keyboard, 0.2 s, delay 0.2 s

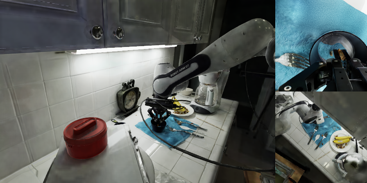R 127 464 741, 0 100 0, -96 0 29, 5. Camera 506, 1 34 94, 100 -2 0

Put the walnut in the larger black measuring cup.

> f4 x5
